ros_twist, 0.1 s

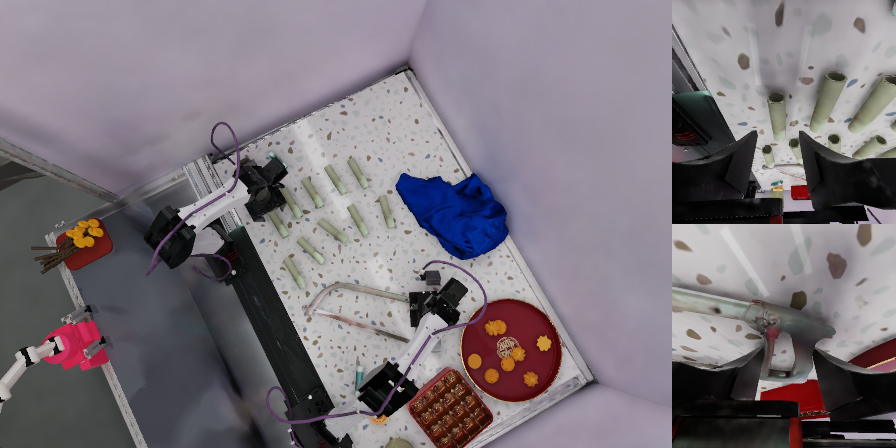R 420 -219 17, 4 -1 -100, 86 -51 4, 69. L 192 309 61, -1 0 -100, 100 -2 -1, 58. Camera 219 -13 1434, 9 13 -99, 84 -54 0

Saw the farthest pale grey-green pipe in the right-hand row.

right_twist: {linear: {x: 0.000, y: 0.000, z: 0.000}, angular: {x: 0.00, y: 0.00, z: 0.00}}
right_gripper: {position: 0.030}
left_twist: {linear: {x: 0.000, y: 0.000, z: 0.000}, angular: {x: 0.00, y: 0.00, z: 0.00}}
left_gripper: {position: 0.058}
